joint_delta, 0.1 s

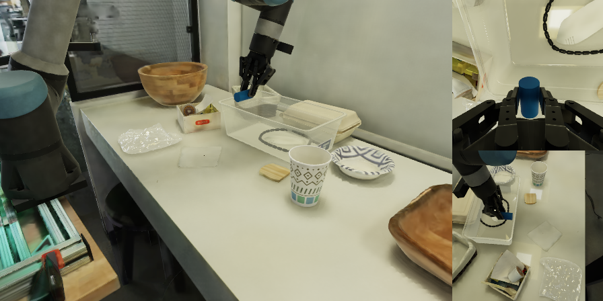R joints -202 -63 88 -96 -88 -20, 571 -77 166, -30 15 -94, -6 -99 -14, 27. Camera -58 -685 406, 59 67 -46, 74 -67 -2

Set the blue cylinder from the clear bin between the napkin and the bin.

R463463557468551653473
